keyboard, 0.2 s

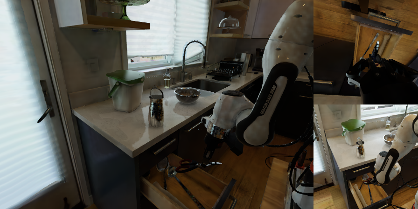R 222 504 560, -15 99 8, -51 -1 -86, 22. Camera 419, 0 37 93, 100 -1 0

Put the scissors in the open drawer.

> f27 x22
